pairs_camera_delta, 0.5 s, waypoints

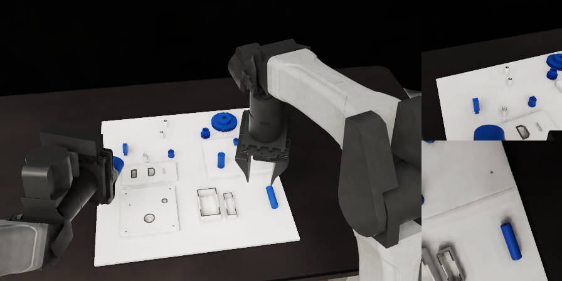R 91 69 774, 5 58 81, 98 12 -15, 40. L -198 66 795, 21 -44 87, 97 16 -15, 29. Camera 706, 0 -70 -71

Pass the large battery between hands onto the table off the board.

R: position x=+30 y=+6 z=+2 rotation rx=+2.2 ry=-11.0 rz=-9.5 grip=+1 | L: position x=-78 y=-32 z=+38 rotation rx=+2.9 ry=-9.5 rz=-10.0 grip=-29
